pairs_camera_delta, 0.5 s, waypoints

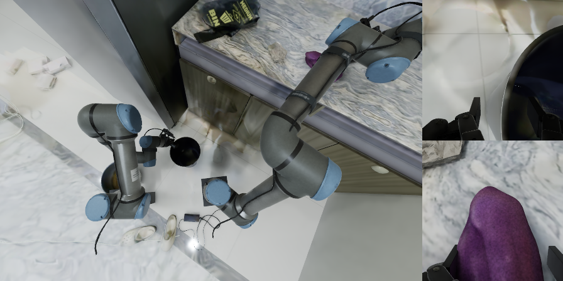R 493 -354 684, -33 -19 93, 79 -60 15, 88. L -276 13 1193, 41 2 91, 78 52 -36, 52. Camera 1426, 3 -30 -95

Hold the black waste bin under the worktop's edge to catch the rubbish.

R: position x=-2 y=+0 z=+4 rotation rx=+0.0 ry=+0.2 rz=+0.0 | L: position x=+0 y=+0 z=+0 rotation rx=+0.0 ry=+0.1 rz=+0.0 grip=+1
